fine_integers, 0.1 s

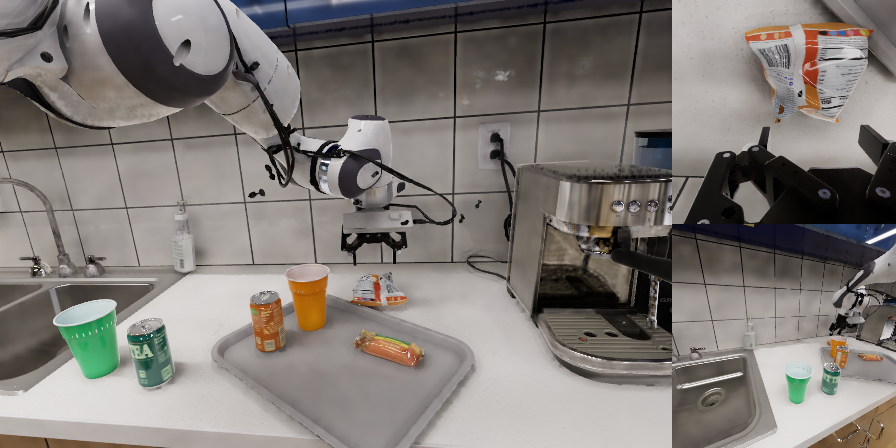R 790 -242 84, 27 4 -96, -15 99 0, 87. Camera 0 -347 395, 94 23 -26, 22 -97 -7
78975,-24186,8384,-2154,28564,270,8672

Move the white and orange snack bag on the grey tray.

78951,-24103,8024,-2207,28574,290,8678
